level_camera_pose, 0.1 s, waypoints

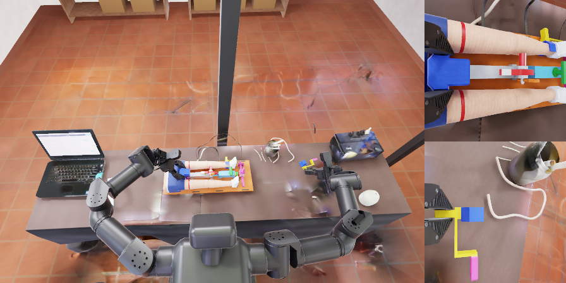R 576 1277 599, -27 83 49, 94 10 34, 12. L -172 1238 567, 50 87 3, 5 1 -100, 52. Camera 1339, 0 84 54, 100 0 0
R644819400473583549594510534012 L457809392550587503505501400052

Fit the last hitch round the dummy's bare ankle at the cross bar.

R643819400473583549593510535000 L457809392549587503505501400041
